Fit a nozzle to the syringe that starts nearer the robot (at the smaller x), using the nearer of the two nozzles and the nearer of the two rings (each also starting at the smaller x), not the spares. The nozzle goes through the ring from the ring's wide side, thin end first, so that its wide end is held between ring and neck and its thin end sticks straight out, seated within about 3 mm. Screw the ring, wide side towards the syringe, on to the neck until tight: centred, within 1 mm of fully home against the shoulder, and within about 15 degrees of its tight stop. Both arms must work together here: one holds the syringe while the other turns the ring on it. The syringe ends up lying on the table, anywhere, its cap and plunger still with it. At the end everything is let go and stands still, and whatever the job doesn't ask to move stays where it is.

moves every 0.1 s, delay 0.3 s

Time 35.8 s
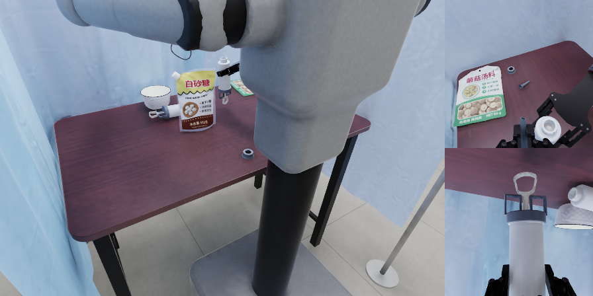C535 R499580490436545562435510425043e597502483 L493556496586544526525509404007e435515397

L507503491503501488494
L506504492502501488494
L506505492502501488494
L506505492502501488494
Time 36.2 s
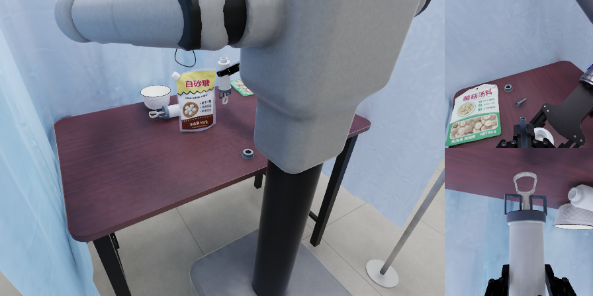C535 R499580490436545562435510425043e597502483 L496556492593525526525508403007e434523394

L506507494501500493494
L506508496
L505506496
L503506496
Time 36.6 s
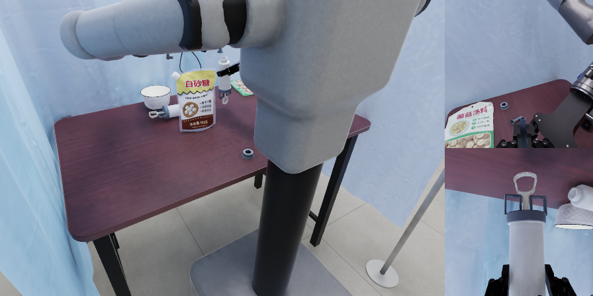C535 R499580490436545562435510425043e597502483 L499557488596510525525508403007e434530393

L503506498
L503506500
L503505500
L502504501
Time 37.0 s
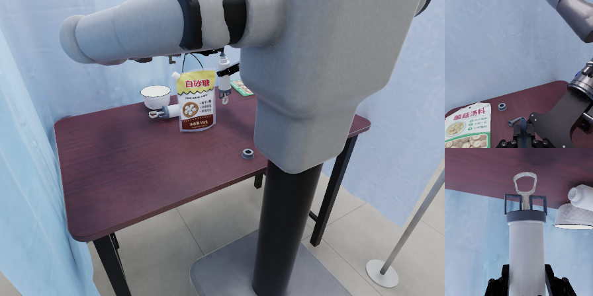C535 R499580490436545562435510425043e597502483 L501559487596508525525508403007e434531392

L502503501
L502502501
L501502500
hold
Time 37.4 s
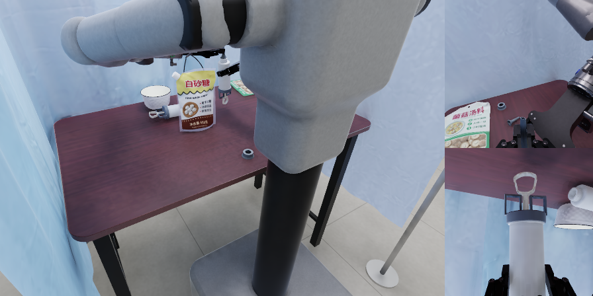C535 R499580490436545562435510425043e597502483 L502561487596508525525508403007e434532392

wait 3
L500500500500500500538
L500500500500500500538
L500500500500500500529
L500500500500500500510
hold
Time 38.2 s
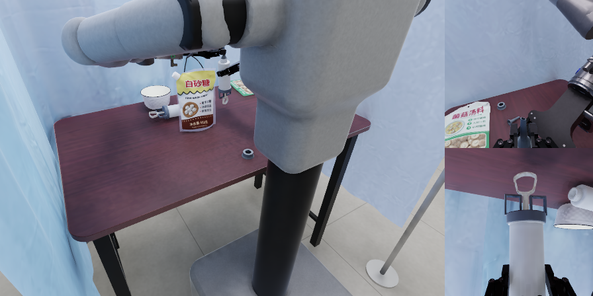C535 R499580490436545562435510425043e597502483 L502561487596508526525508403024e434532392

hold
hold
hold
L499500500
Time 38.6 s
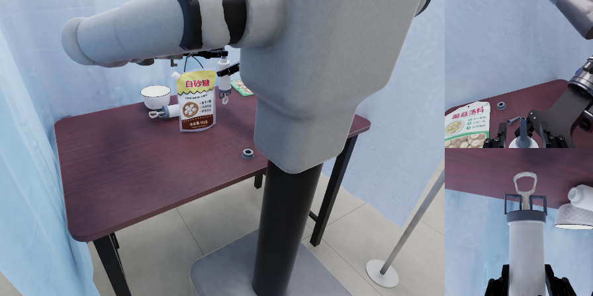C535 R499580490436545562435510425043e597502483 L502562487596509525525508403043e434532392

L498500500
L491497498
L485495496
L482481490498503506500
L483467482495507513500
L495466476496509516500
L505476472496509516500
L512489467496510517500
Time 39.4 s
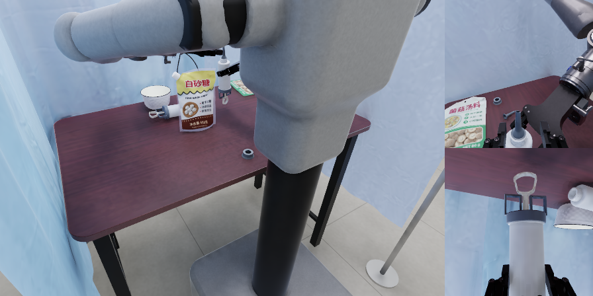C535 R499580490436545562435510425043e597502483 L497558483597515521521505402043e432528390

L512494466496509517500
L512501465497508516500
L510506465498508516500
L506504476498505511500
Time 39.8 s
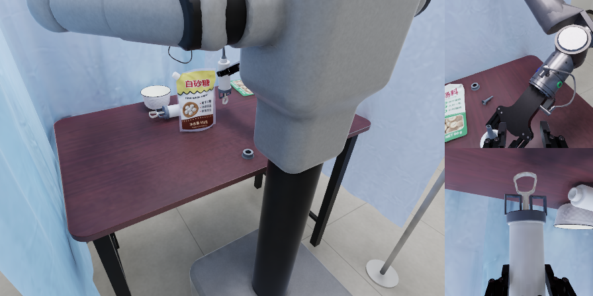C535 R499580490436545562435510425043e597502483 L498551471592539507507501400043e428514386

L506506478499504510500
L505513473499505513500
L506511475499505511500
L505512476499503511500e500481493
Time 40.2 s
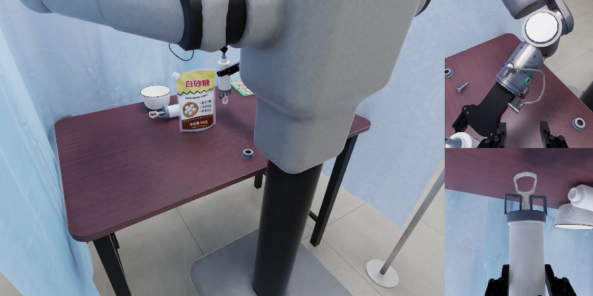C535 R499580490436545562435510425043e597502483 L502553459583556498498498400043e426506382

L505518472499503513500e500479491
L504517472499504513500
L505518474500503512500
L505521474501502513500
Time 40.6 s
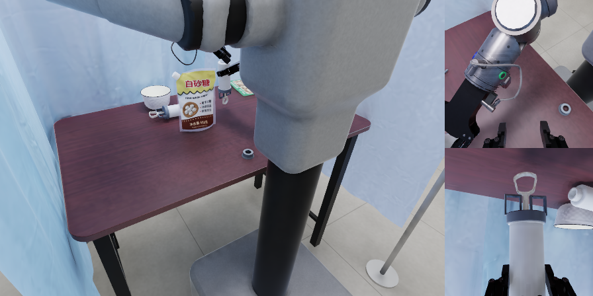C535 R499580490436545562435510425043e597502483 L504559449572569493494496400043e426501379

L505522472500502513500
L506523473500501512500
L506525474501500512500
L506526473501500512500
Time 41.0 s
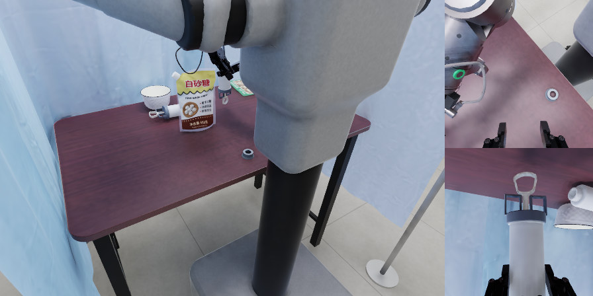C535 R499580490436545562435510425043e597502483 L506568439557581490492494401043e426496376

L504515482500500508500
L506516484500499508500
L507523483501497510500
L510528475500498511500
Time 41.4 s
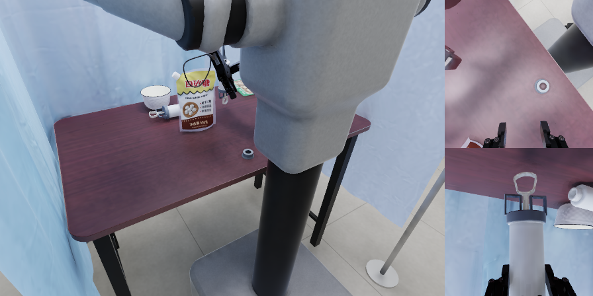C535 R499580490436545562435510425043e597502483 L508578429543590492493494400043e427494377

L506517483500499507500
L508518484500498507500
L509526485501495510500
L513528479499496510500
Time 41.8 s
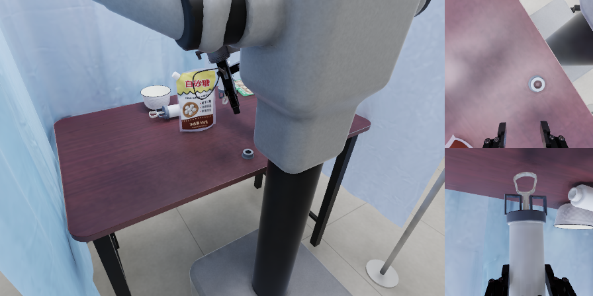C535 R499580490436545562435510425043e597502483 L510587423531595495498495400043e429494381

L514528483499494510500
L515527487500493509500
L516523487500495506500
L511515490499497503500
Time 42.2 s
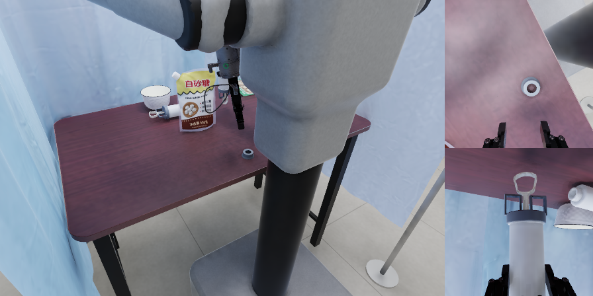C535 R499580490436545562435510425043e597502483 L512597418516599498508497400043e432500391

L504513497500496504500e517496518
L503513499500495505500e516499517
L501512500500497505500
L502510499500497503500
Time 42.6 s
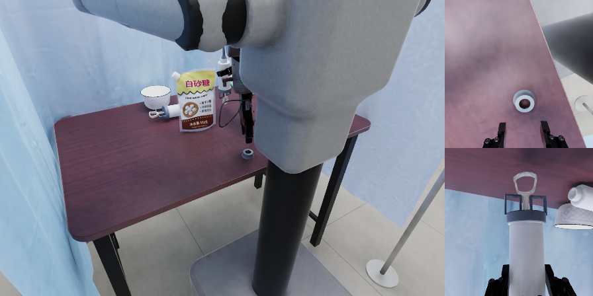C535 R499580490436545562435510425043e597502483 L517605414508600499516498401043e438511401

L502509498500497502500e514489512
L502507498500498502500e517480513
L498506502501498503500
L499506502500497503500
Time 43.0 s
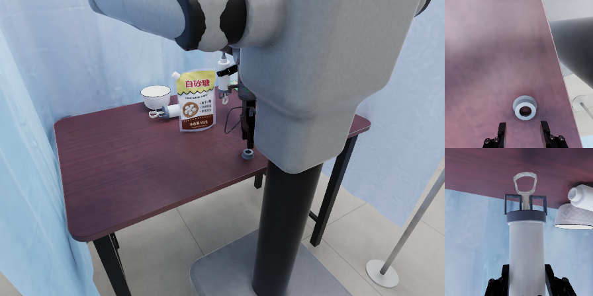C535 R499580490436545562435510425043e597502483 L518609413504600500522499402043e443511406

L501506500500497502500e518484511
L502504500e518479510
L497501502
L497500501
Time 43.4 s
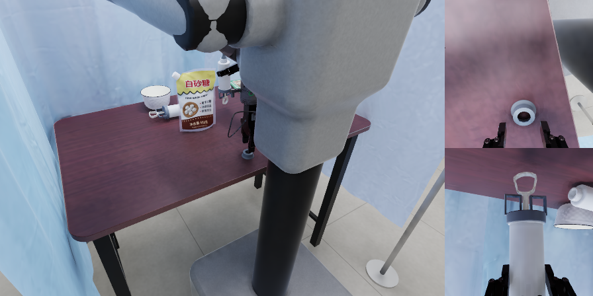C535 R499580490436545562435510425043e597502483 L519612413501600500526499403043e449507410

hold
hold
hold
hold
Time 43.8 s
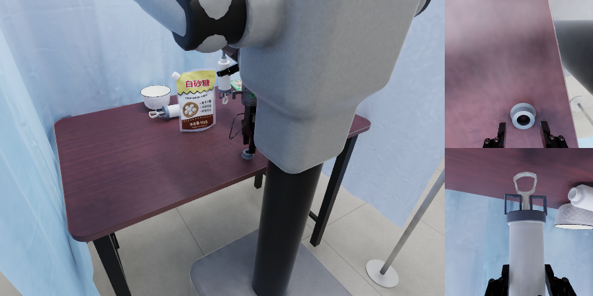C535 R499580490436545562435510425043e597502483 L519613413500600500526500404043e452503412

L501504500
L502508500
L502511500e509501506
L501512499e509501506
L499508500500501501496
L499505500
L500502500500500500476
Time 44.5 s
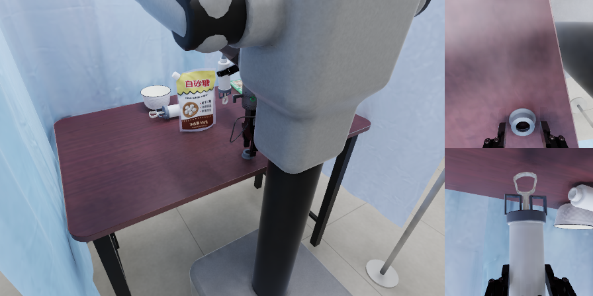C535 R499580490436545562435510425043e597502483 L520616413500600500527500404043e454503413

L500501500500500500478
L501501500500500500486
L501501500500500500489
L497483504501507496489
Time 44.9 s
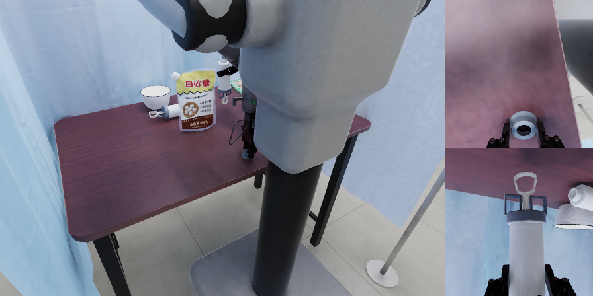C535 R499580490436545562435510425043e597502483 L519617413499600500526500403031e455503414

L493466508502514493489
L485455516504515492490
L481453519504515492490e476444454
L478452524504512493490e480448450
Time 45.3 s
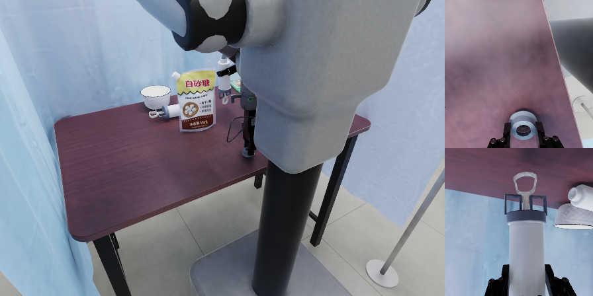C535 R499580490436545562435510425043e597502483 L519613414503600500518499402030e452500410

L476452528504510494490
L477454533503506494490
L478455536503502496490
L481456539502497498490
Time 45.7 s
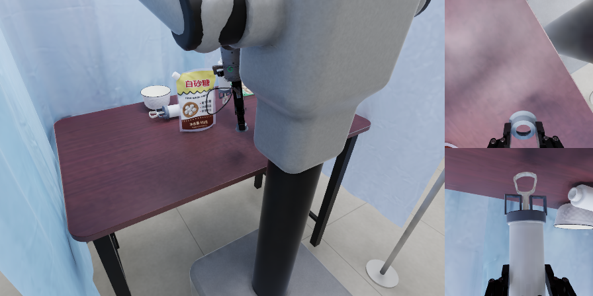C535 R499580490436545562435510425043e597502483 L512595420516599501497502400030e442481394

L484456540502495498490e497495487
L488458544502491499490e500498497
L491460545501488500490
L493462546500486502490
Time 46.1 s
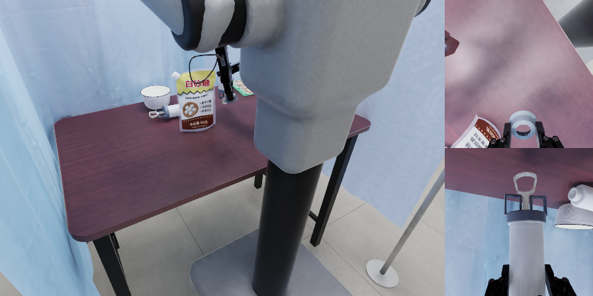C535 R499580490436545562435510425043e597502483 L504577433522598501495503400030e440472382

L494464548500485503490
L496467549500483504490
L497469550500482505490e524497526
L499475545500485504490e523500526
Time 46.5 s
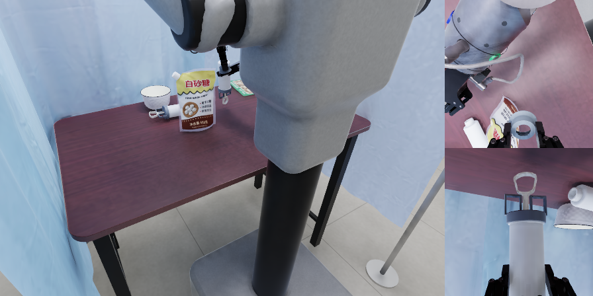C535 R499580490436545562435510425043e597502483 L500562450520598505513502401030e444470384

L502483538500488502490
L501488531500489503490
L500492521500492502490
L501497517500495501490
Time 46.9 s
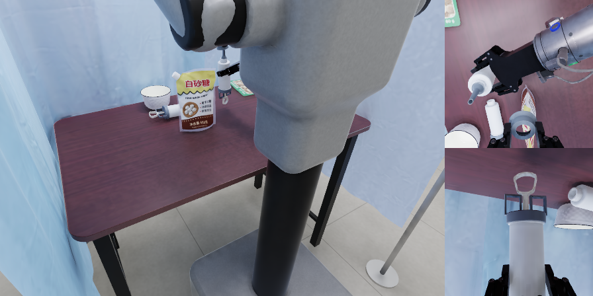C535 R499580490436545562435510425043e597502483 L499551468513599507535502406030e453468393

L500501517500495502490
L501502515500495502490
L501502512499496501490
L501502510499497500490
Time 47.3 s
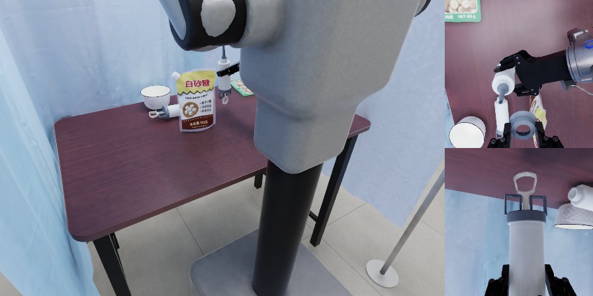C535 R499580490436545562435510425043e597502483 L499548477509599509545504411030e460468399

L500501509500497501490
L500501507e510498504
L501501506500498500490
L498500508500497501490
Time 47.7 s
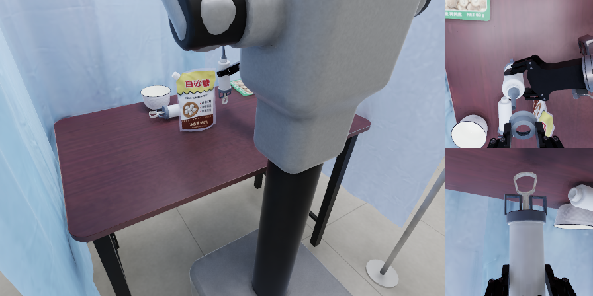C535 R499580490436545562435510425043e597502483 L499548482507599509550504413030e464469403

L499500508
L501501504
hold
hold
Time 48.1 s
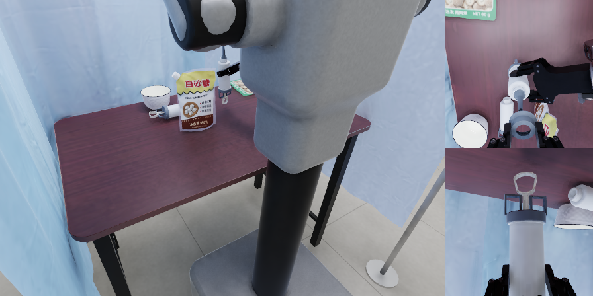C535 R499580490436545562435510425043e597502483 L499549485506599509553504415030e467469404

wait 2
L500506501
L501511501501500501490
L502517501
L503520500
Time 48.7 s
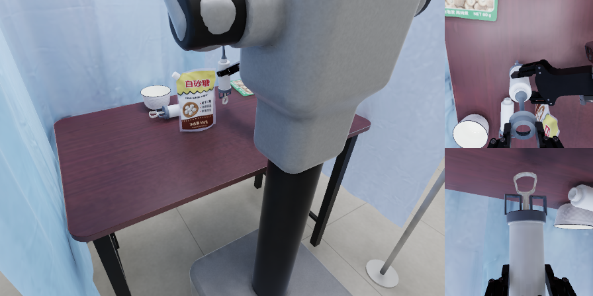C535 R499580490436545562435510425043e597502483 L499549486506599508553504415030e468470405

L502514500
L502512499
L502512501
L502513500
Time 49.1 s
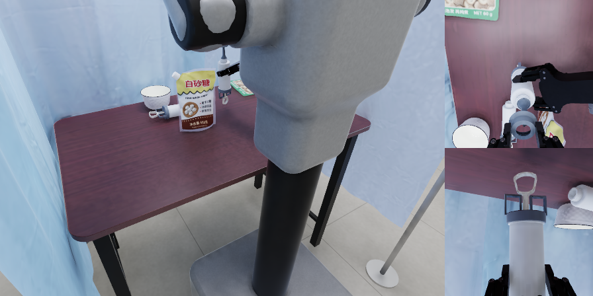C535 R499580490436545562435510425043e597502483 L500555486505599509553506415030e467472407

L502508500
L502507499
L502507500
L502507499
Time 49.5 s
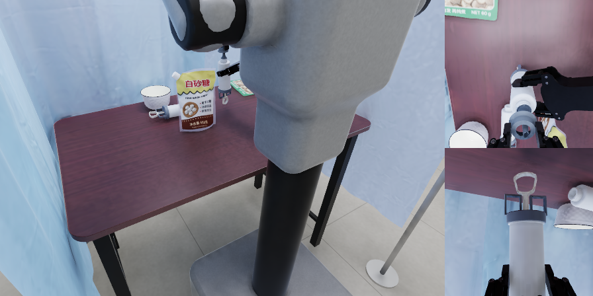C535 R499580490436545562435510425043e597502483 L500560487505599509553505415030e466475408

L502507500
L502504500
L502504500
L501505500
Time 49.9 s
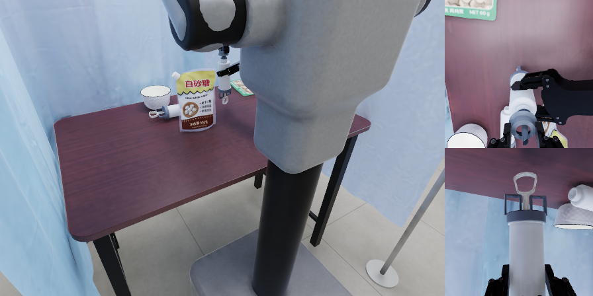C535 R499580490436545562435510425043e597502483 L500562487505599509553506415030e465476409

L501504500
L502502499
hold
hold
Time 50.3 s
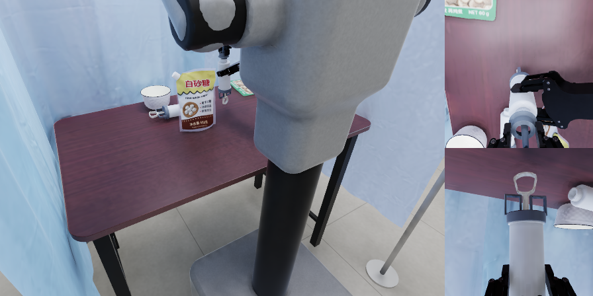C535 R499580490436545562435510425043e597502483 L500564487505599509553505415030e465477409

hold
L501501500
L501504500
L501505500
L501505500
L501503500
L501502500
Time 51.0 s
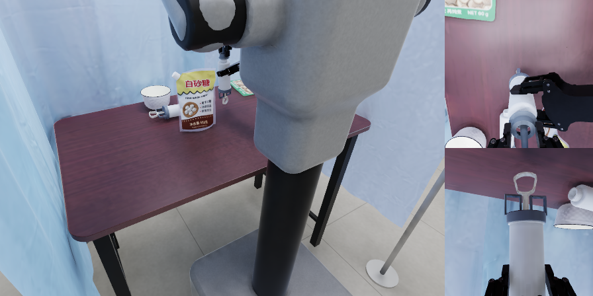C535 R499580490436545562434510425043e597502483 L500565487505599509553505415030e465478410

L500503501
L500505501
L500505501500510501490
L500504501501520502490
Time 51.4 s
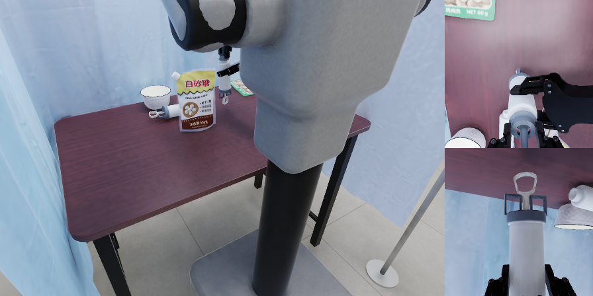C535 R499580490436545562434510425043e597502483 L500566487505599509553505415030e465478410

R498499500 L500502500502525502490e495503499
R498498499 L499501500502527503490e493505499
R498498499 L500501500501528502490
R498499499 L500501500501530503490
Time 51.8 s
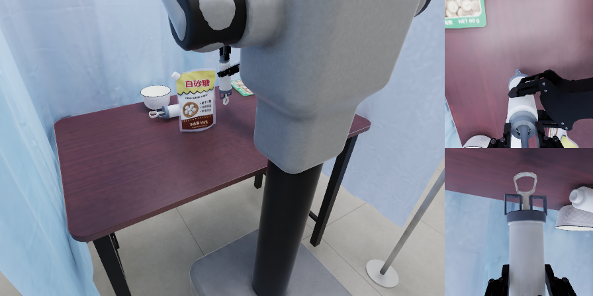C535 R500580490436545562434510425043e597502483 L501568488505599509535507407030e465478410

R498499499 L499501500502532503490
R498498499 L499500500502534503490e494505500
R498498499 L499499500502534503490e493507500
L501500500502534502490
